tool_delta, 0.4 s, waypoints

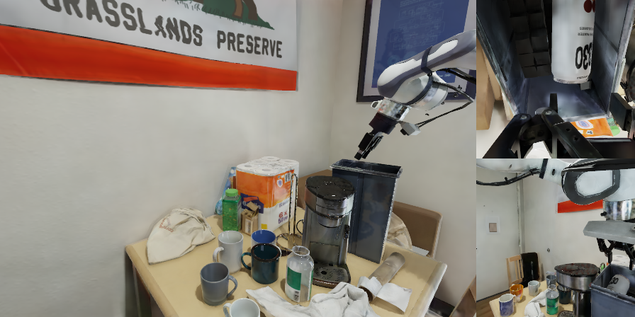R 466 180 859, -35 91 24, -71 -8 -70, 59. Camera 575, 0 21 98, 100 0 0

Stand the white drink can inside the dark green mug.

R514491564499509502501
